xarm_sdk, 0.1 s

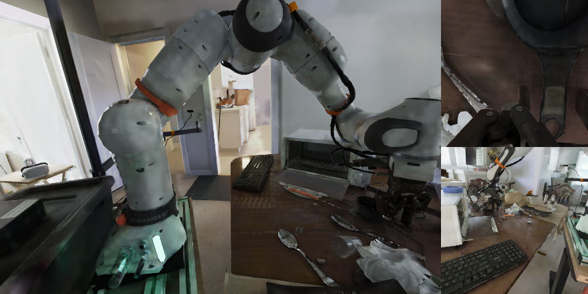R 663 -124 36, 0 1 -100, 98 -18 0, 45. Camera 101 -444 431, 19 94 -27, 97 -22 -9
arm.set_servo_cartesian([663.5, -124.2, 35.7, -179.7, -0.3, 79.3])
arm.set_gripper_position(437)

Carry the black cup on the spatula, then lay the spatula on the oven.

arm.set_servo_cartesian([661.9, -125.9, 35.7, -179.8, 0.2, 79.5])
arm.set_gripper_position(440)
